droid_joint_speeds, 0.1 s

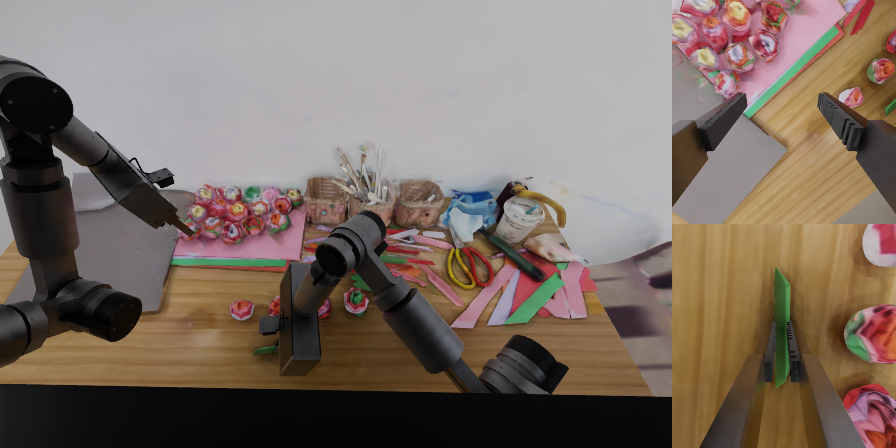R joints 137 -116 -126 -65 28 102 -45, 354 106 30, -4 34 -94, 99 13 0, 9. L joints -131 -95 107 -115 -21 140 8, 528 298 191, 20 -18 -96, -68 -73 -1, 59. Torso joints 543. Base. Head 0 50. Camera 143 0 653, 64 0 -77, 2 -100 1

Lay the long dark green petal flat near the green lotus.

[-0.01, 0.00, 0.00, 0.01, 0.00, -0.02, -0.01, 0.94, 0.00, 0.00, 0.00, 0.00, 0.00, 0.00, 0.00, 0.37, 0.000, 0.000, 0.000, 0.00, 0.00, 0.00]
